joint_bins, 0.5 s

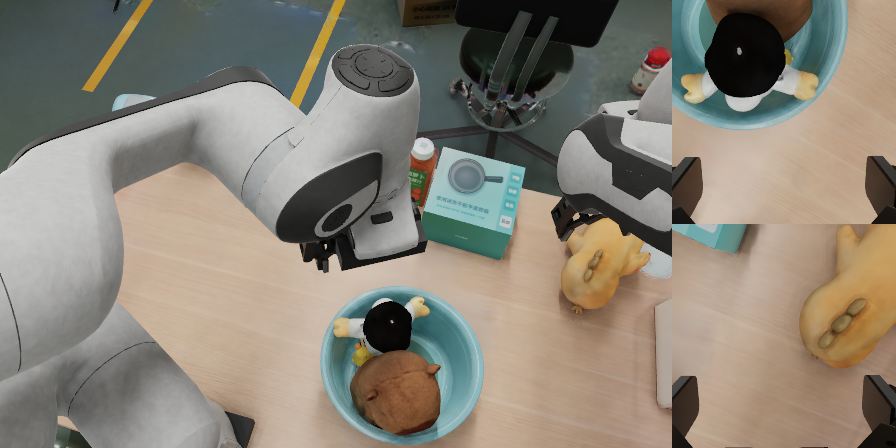R joints 17 -21 -19 -152 -8 131 -61, 398 -257 234, 0 1 -100, 36 -93 -1, 85. L joints -28 -43 -10 -159 -8 116 73, 243 51 287, -1 0 -100, -49 87 1, 85. Camera -109 -14 968, 49 13 -86, 26 -97 0

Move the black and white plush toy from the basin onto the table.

129 128 127 129 129 127 126 254 121 140 116 129 121 141 118 255
